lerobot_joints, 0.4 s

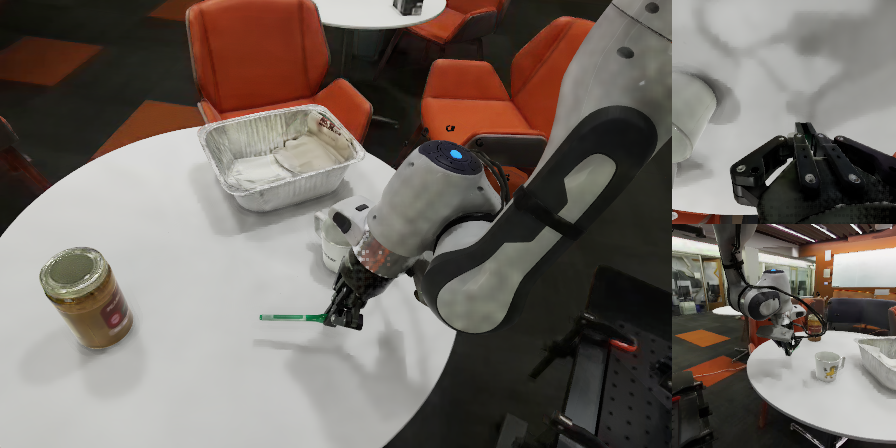R joints -7 31 17 -134 -1 181 -24, 567 132 63, 27 18 -95, -51 86 2, 11. Camera 404 474 660, 32 -63 -71, -85 -52 7
{"j1.pos": -6.7, "j2.pos": 31.0, "j3.pos": 16.7, "j4.pos": -133.6, "j5.pos": -1.5, "j6.pos": 181.0, "j7.pos": -23.6, "grip.pos": 12}

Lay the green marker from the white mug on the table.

{"j1.pos": -3.3, "j2.pos": 37.5, "j3.pos": 14.0, "j4.pos": -131.7, "j5.pos": -1.9, "j6.pos": 186.9, "j7.pos": -24.2, "grip.pos": 0}
